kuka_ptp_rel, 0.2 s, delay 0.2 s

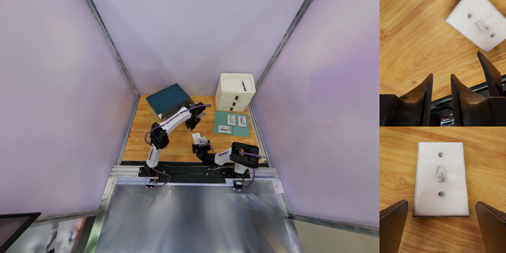R joints 73 95 23 39 53 26, 214 -41 38, 91 25 -32, 27 -96 2, 85. L joints -44 121 119 -79 -4 -7, 295 29 148, 15 -5 -99, -60 -80 -5, 20. Camera -158 25 954, 50 1 -86, 2 -100 0

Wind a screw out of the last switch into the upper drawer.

R: PTP_REL {A1 0.04, A2 1.06, A3 -0.15, A4 1.35, A5 0.04, A6 0.04}
R: GRIP(85.4)
L: PTP_REL {A1 -1.50, A2 7.59, A3 10.54, A4 -4.61, A5 0.70, A6 4.38}
L: GRIP(19.2)
